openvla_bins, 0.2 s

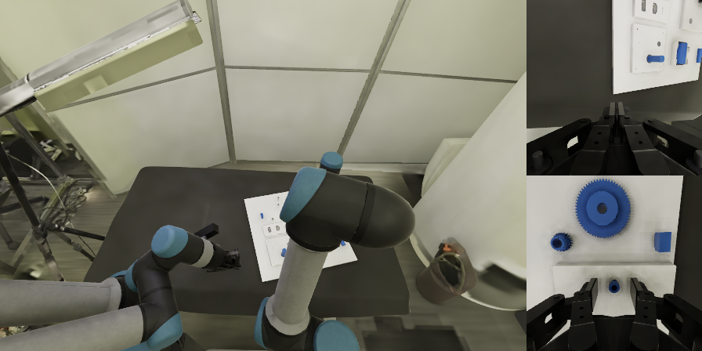R 240 135 1105, -2 66 75, 98 -15 16, 38. L -90 292 815, 50 47 73, 83 -49 -26, 1. Camera 959, 2 -66 -75

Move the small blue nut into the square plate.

128 128 128 128 128 128 0 128 128 128 128 128 128 0
